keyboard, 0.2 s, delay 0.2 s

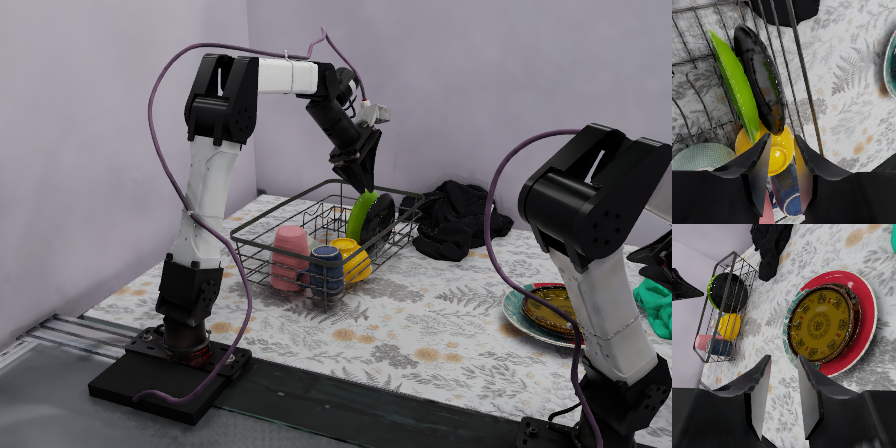R 456 398 826, -14 26 95, 66 75 -11, 26. L 62 400 1175, 59 80 15, 65 -35 -67, 22. Camera 579, 0 38 92, 100 0 0

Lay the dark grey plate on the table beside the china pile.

R> x1 L> w1 x1
